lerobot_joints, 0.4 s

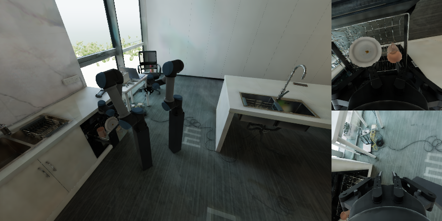R joints -173 -93 136 -152 -94 47, 425 -79 39, 35 -3 -94, -62 -76 -20, 30. L joints -155 -66 139 -180 -89 -185, 359 566 -115, 26 14 -96, -49 87 0, 56. Camera -1040 591 861, 69 -45 -57, -54 -84 0
{"right_j1.pos": -172.8, "right_j2.pos": -93.4, "right_j3.pos": 135.7, "right_j4.pos": -152.4, "right_j5.pos": -94.3, "right_j6.pos": 47.2, "right_grip.pos": 36, "left_j1.pos": -155.5, "left_j2.pos": -66.4, "left_j3.pos": 138.8, "left_j4.pos": -179.6, "left_j5.pos": -88.8, "left_j6.pos": -184.8, "left_grip.pos": 66}

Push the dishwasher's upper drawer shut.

{"right_j1.pos": -160.9, "right_j2.pos": -72.4, "right_j3.pos": 145.6, "right_j4.pos": -195.2, "right_j5.pos": -95.4, "right_j6.pos": 35.9, "right_grip.pos": 35, "left_j1.pos": -157.0, "left_j2.pos": -85.5, "left_j3.pos": 140.6, "left_j4.pos": -162.0, "left_j5.pos": -88.3, "left_j6.pos": -186.2, "left_grip.pos": 90}
